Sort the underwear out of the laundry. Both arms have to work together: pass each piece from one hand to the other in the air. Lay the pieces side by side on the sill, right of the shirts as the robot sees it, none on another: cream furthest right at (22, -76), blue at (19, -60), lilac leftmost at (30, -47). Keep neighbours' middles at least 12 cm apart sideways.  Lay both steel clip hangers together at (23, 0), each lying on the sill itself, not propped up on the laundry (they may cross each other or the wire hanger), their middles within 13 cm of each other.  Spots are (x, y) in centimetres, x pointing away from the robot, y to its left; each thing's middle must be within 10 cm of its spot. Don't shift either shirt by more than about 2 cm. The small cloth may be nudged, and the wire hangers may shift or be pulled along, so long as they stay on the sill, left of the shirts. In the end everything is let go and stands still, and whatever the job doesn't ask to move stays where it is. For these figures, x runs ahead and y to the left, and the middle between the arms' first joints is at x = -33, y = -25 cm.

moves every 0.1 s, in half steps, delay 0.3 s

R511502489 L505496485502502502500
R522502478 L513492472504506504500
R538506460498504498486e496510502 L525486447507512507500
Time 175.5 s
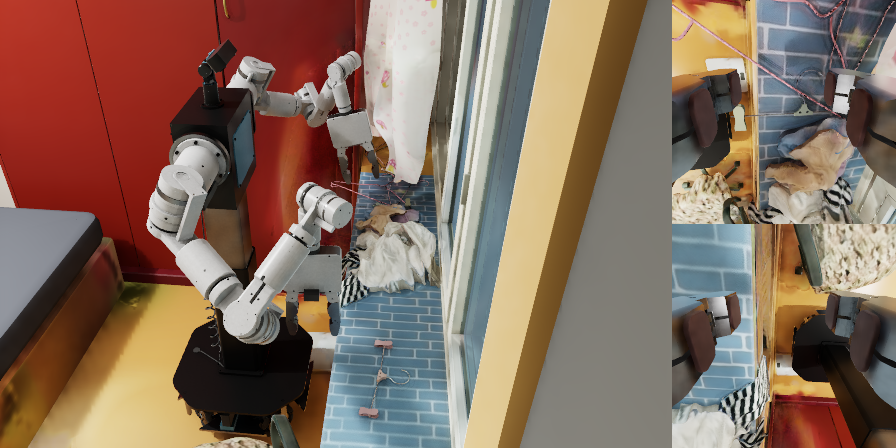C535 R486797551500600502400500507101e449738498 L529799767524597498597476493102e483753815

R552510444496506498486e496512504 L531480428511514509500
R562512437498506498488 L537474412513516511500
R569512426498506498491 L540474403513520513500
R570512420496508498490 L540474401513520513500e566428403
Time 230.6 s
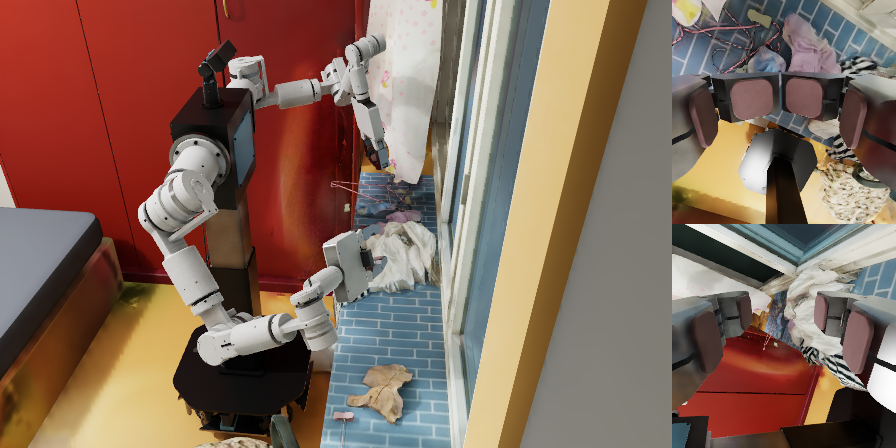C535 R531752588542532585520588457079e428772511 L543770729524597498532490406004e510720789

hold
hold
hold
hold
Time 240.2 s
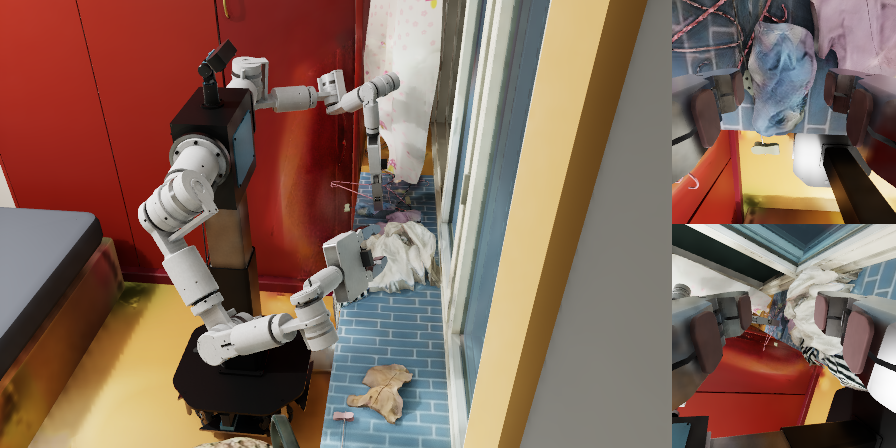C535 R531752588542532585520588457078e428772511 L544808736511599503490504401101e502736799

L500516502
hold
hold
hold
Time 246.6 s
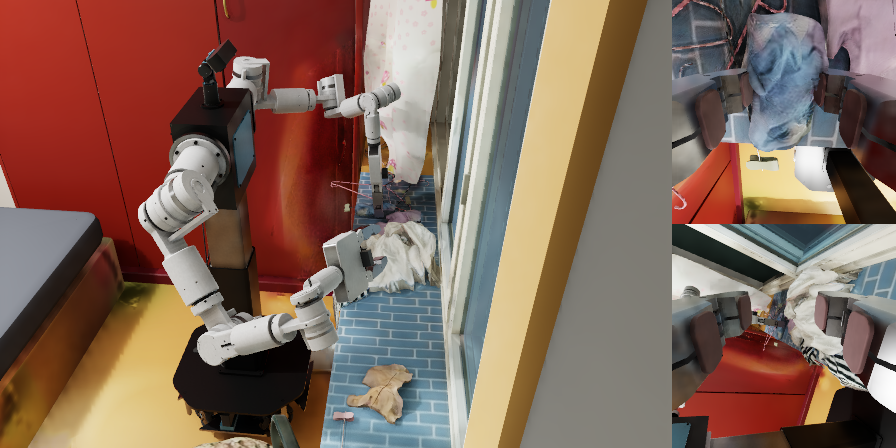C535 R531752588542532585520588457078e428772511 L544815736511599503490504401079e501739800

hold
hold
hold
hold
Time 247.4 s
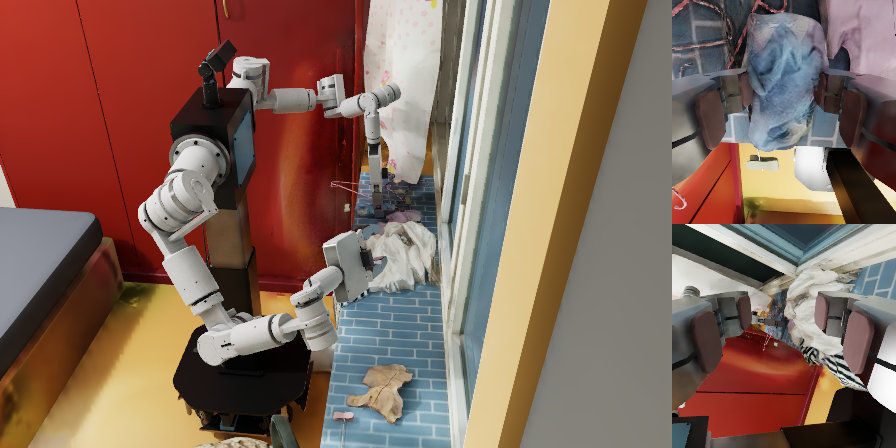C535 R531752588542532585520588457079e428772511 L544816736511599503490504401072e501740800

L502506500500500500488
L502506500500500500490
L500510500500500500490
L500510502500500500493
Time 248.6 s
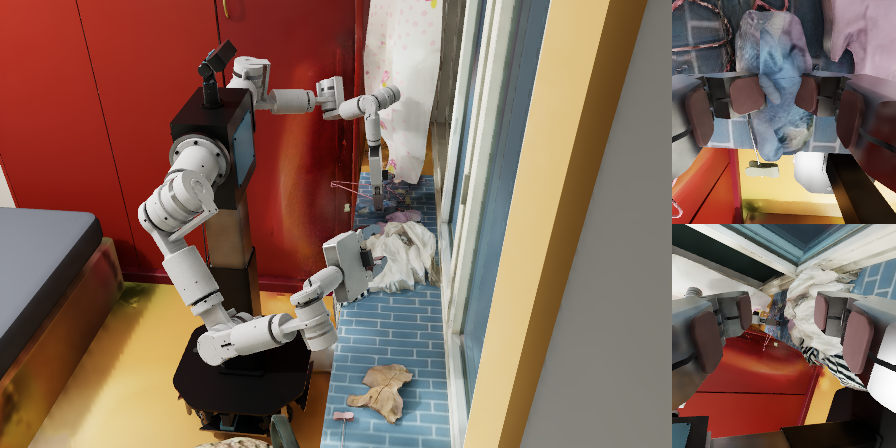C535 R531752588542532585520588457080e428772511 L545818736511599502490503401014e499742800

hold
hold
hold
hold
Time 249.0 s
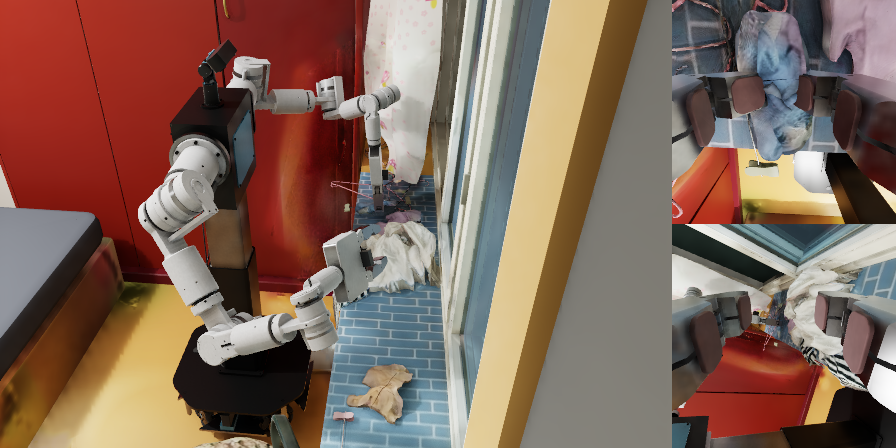C535 R531752588542532585520588457078e428772511 L545818736511599502490503401014e499742800

hold
hold
hold
hold
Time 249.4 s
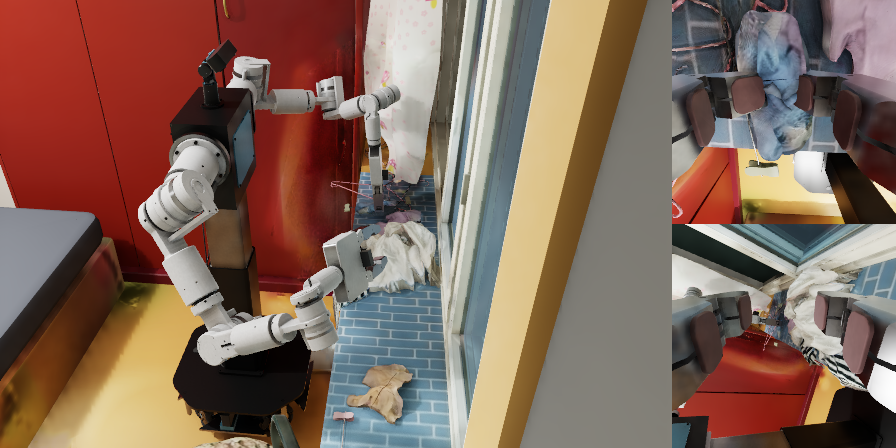C535 R531752588542532585520588457080e428772511 L545818736511599502490503401014e499742800

hold
hold
hold
hold
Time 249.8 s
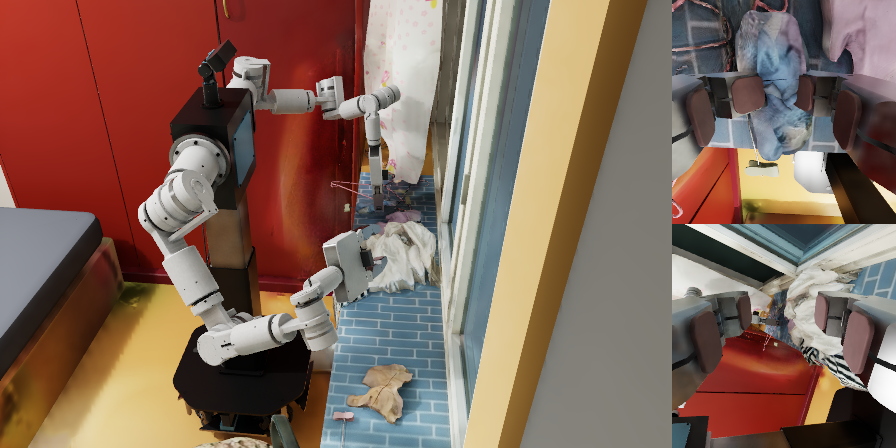C535 R531752588542532585520588457078e428772511 L545818736511599502490503401014e499742800

hold
hold
hold
hold
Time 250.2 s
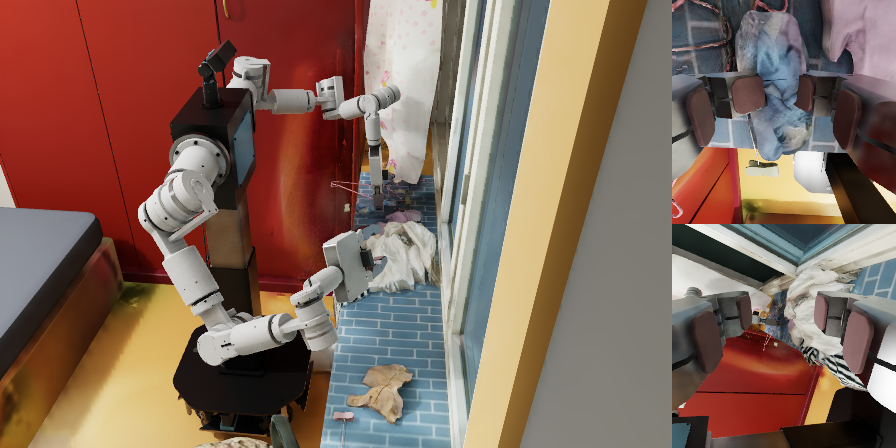C535 R531752588542532585520588457080e428772511 L545818736511599502490503401014e499742800

hold
hold
hold
hold
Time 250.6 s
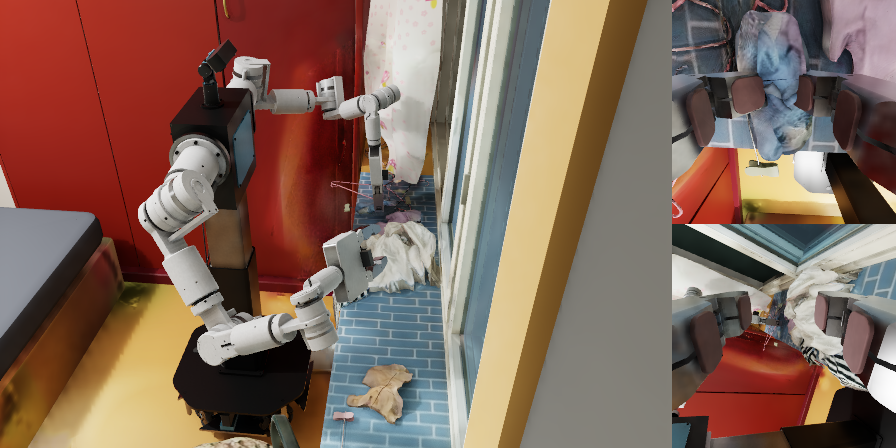C535 R531752588542532585520588457078e428772511 L545818736511599502490503401014e499742800

hold
hold
hold
hold
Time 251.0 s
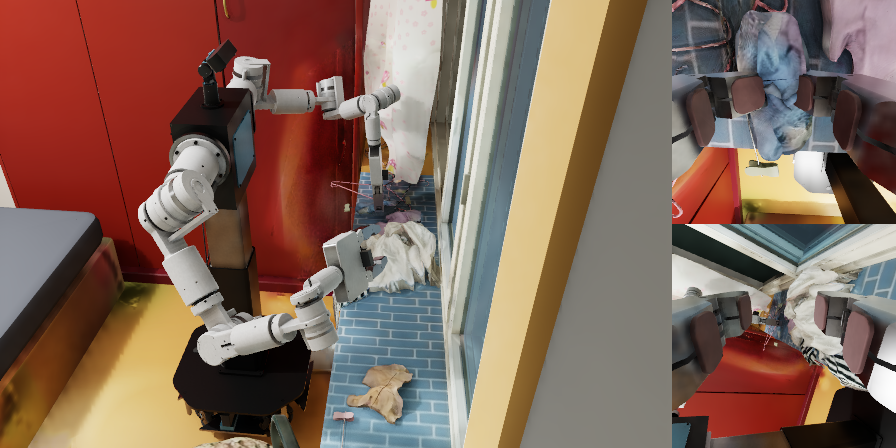C535 R531752588542532585520588457080e428772511 L545818736511599502490503401014e499742800

hold
hold
hold
hold
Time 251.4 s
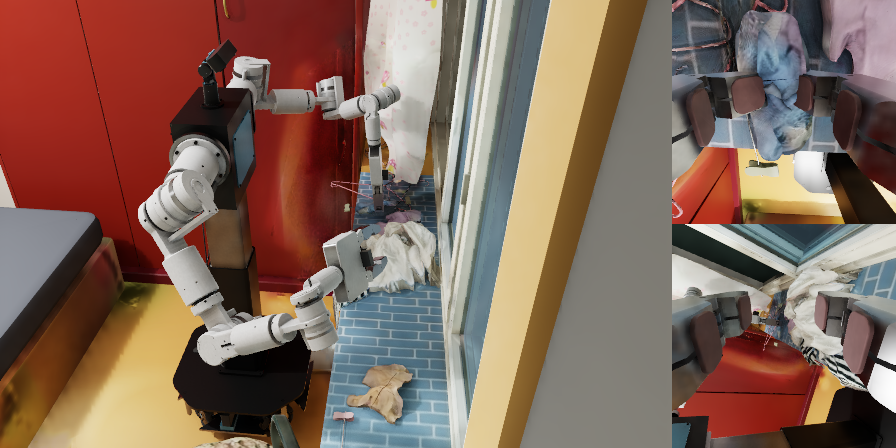C535 R531752588542532585520588457078e428772511 L545818736511599502490503401014e499742800

hold
hold
hold
hold
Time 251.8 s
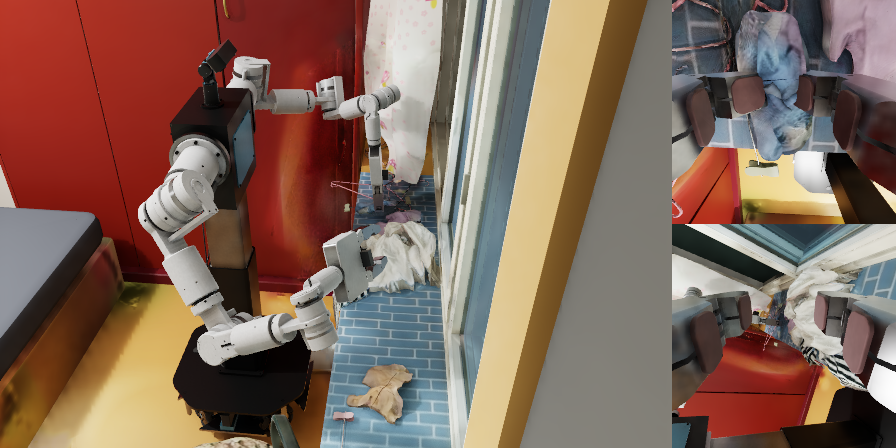C535 R531752588542532585520588457080e428772511 L545818736511599502490503401014e499742800

hold
hold
hold
hold
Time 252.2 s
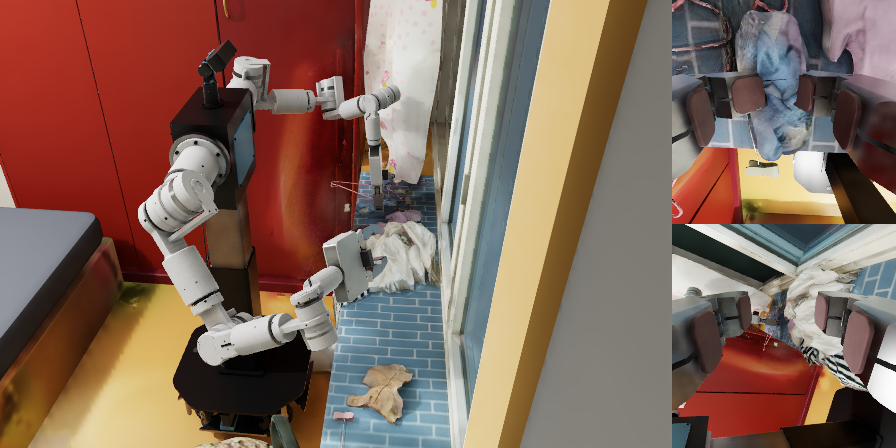C535 R531752588542532585520588457079e428772511 L545818736511599502490503401014e499742800

hold
hold
hold
hold
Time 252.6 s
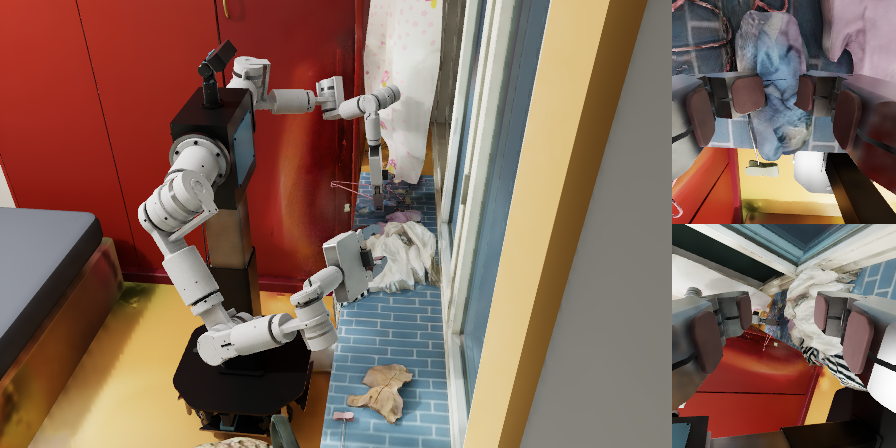C535 R531752588542532585520588457080e428772511 L545818736511599502490503401014e499742800

hold
hold
hold
hold
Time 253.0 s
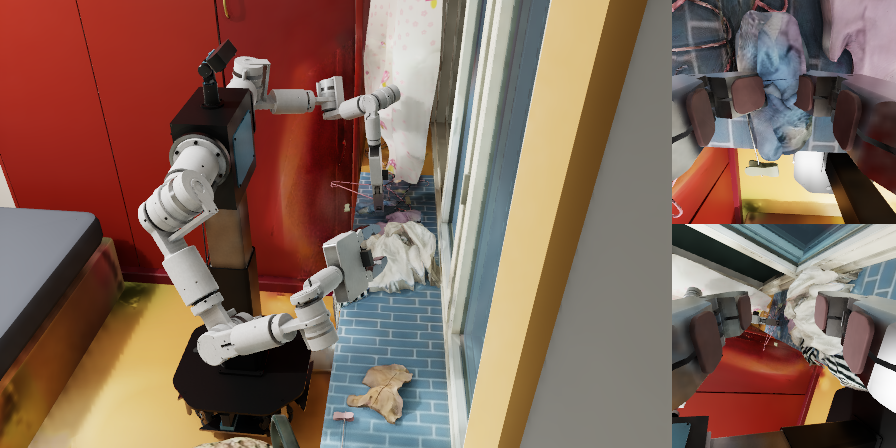C535 R531752588542532585520588457078e428772511 L545818736511599502490503401014e499742800

hold
hold
hold
hold
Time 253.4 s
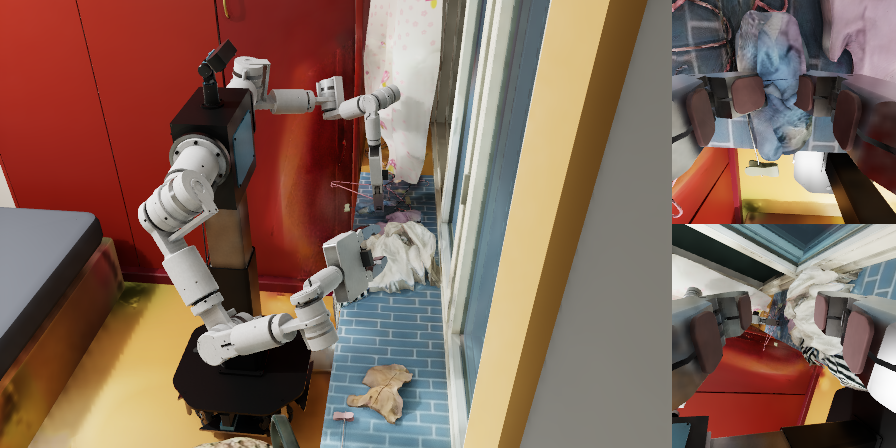C535 R531752588542532585520588457080e428772511 L545818736511599502490503401014e499742800

hold
hold
hold
hold
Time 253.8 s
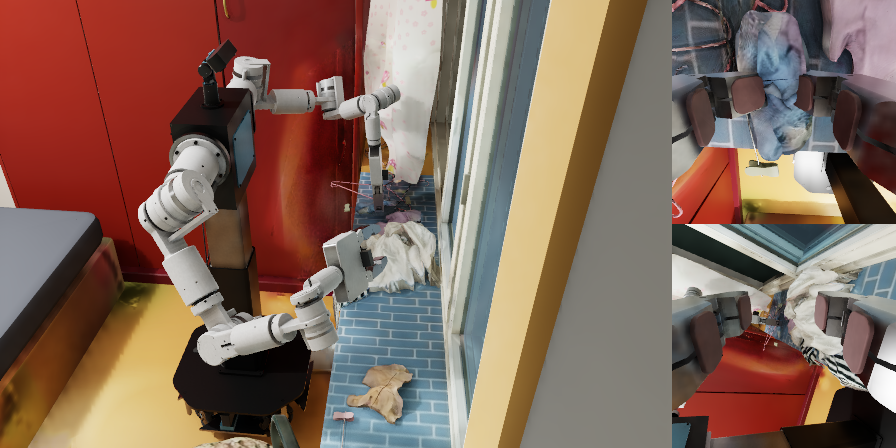C535 R531752588542532585520588457078e428772511 L545818736511599502490503401014e499742800

hold
hold
L498490500
L496480500
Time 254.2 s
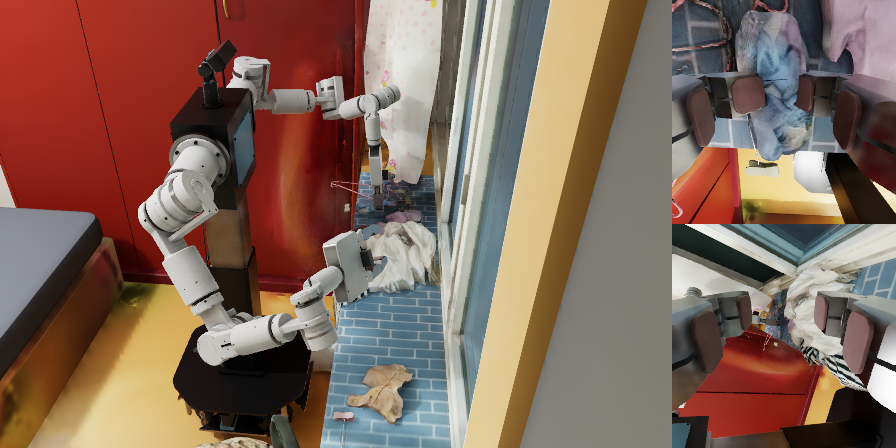C535 R531752588542532585520588457080e428772511 L545818736511599502490503401014e499742800

L496468498
L498462498
L500460496
L500460498
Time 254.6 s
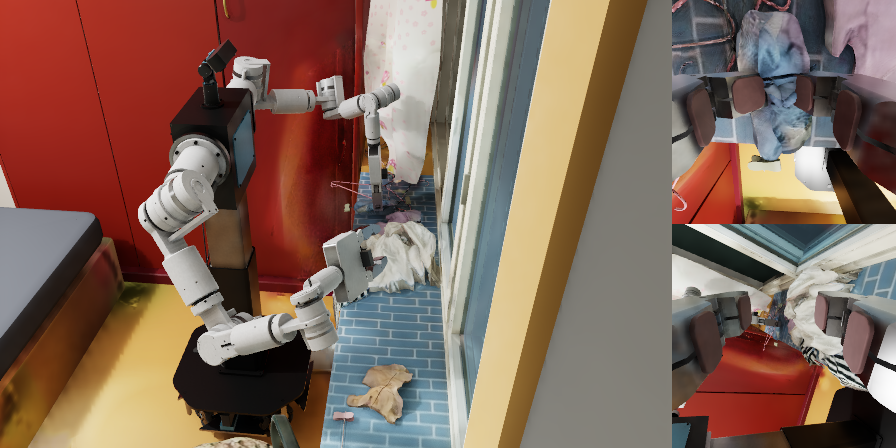C535 R531752588542532585520588457078e428772511 L544814737510599503490504401014e500740800

L502478498
L502494498
hold
hold
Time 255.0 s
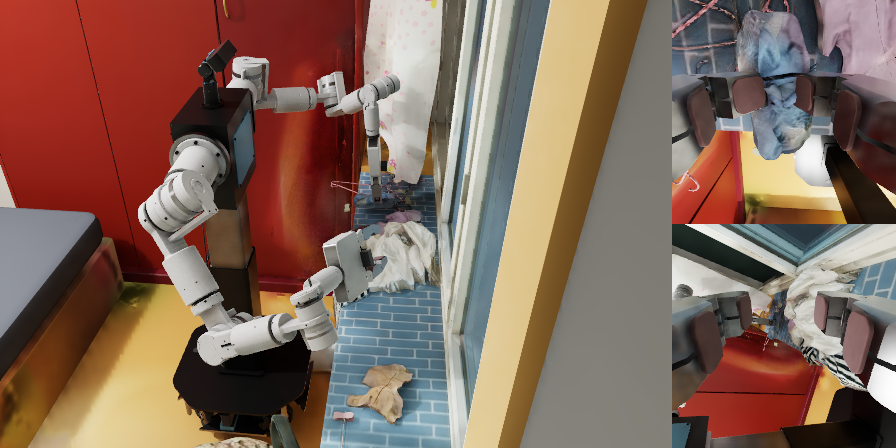C535 R531752588542532585520588457080e428772511 L544807737511599503490504401014e502737799

hold
hold
hold
hold
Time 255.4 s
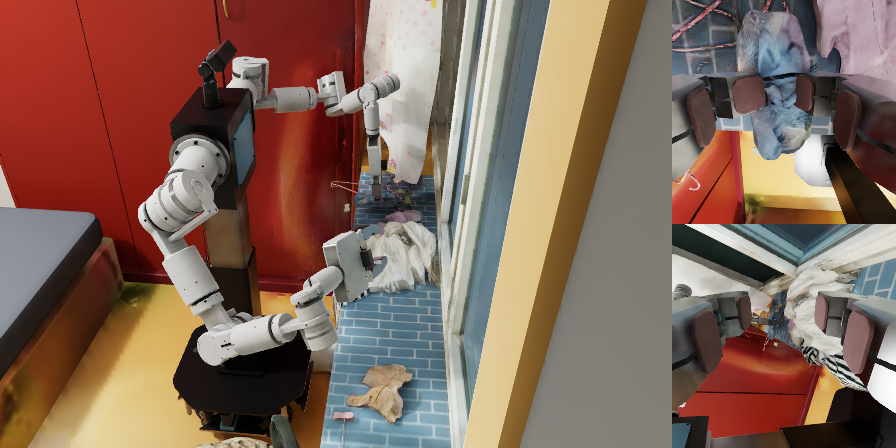C535 R531752588542532585520588457078e428772511 L544807736511599503490504401014e502737799

hold
hold
hold
hold
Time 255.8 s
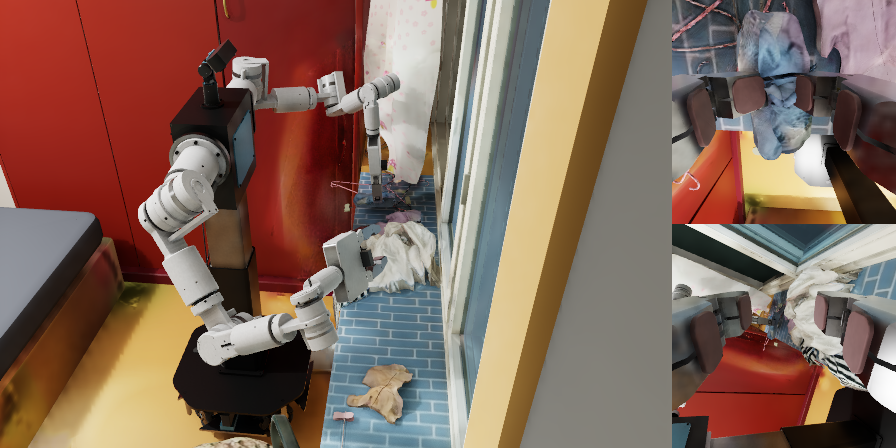C535 R531752588542532585520588457080e428772511 L544807736511599503490504401014e502737799

hold
hold
hold
hold
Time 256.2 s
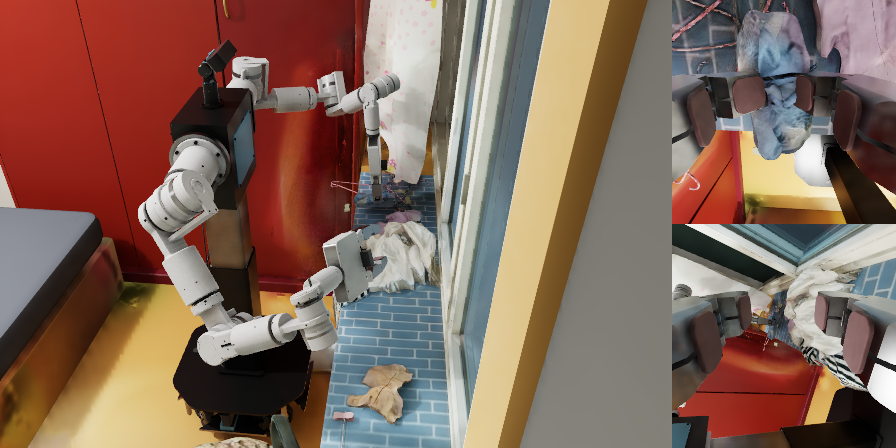C535 R531752588542532585520588457078e428772511 L544807736511599503490504401014e502737799

hold
hold
hold
hold
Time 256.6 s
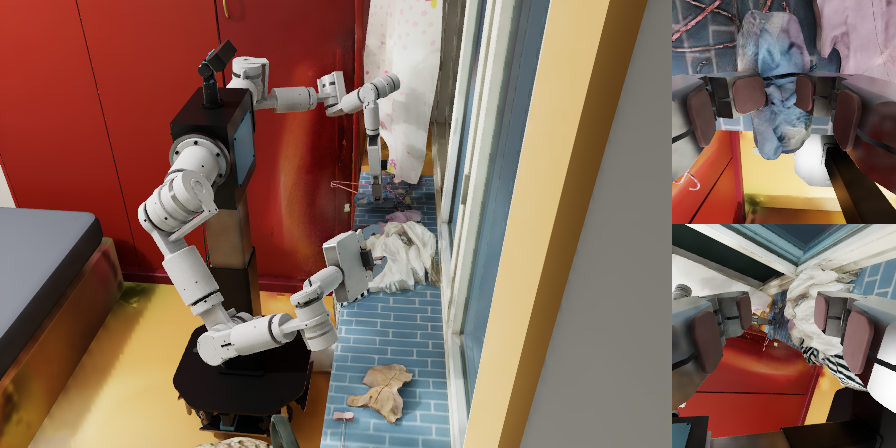C535 R531752588542532585520588457080e428772511 L544807736511599503490504401014e502737799

hold
hold
hold
hold
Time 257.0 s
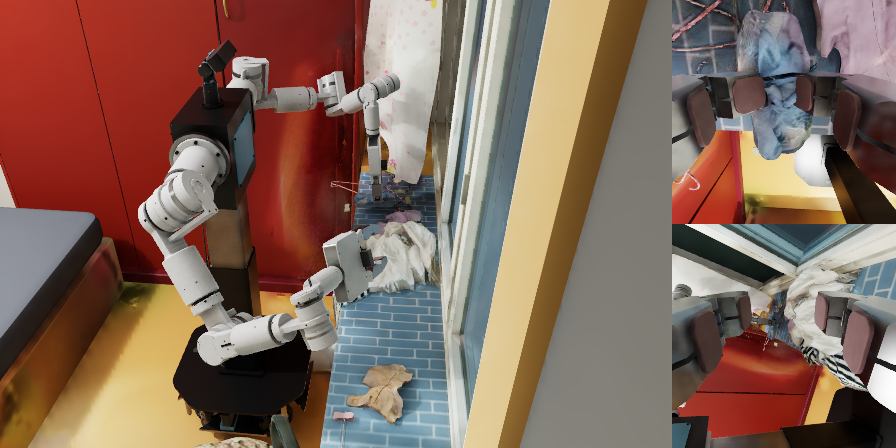C535 R531752588542532585520588457078e428772511 L544807736511599503490504401014e502737799

hold
hold
hold
hold
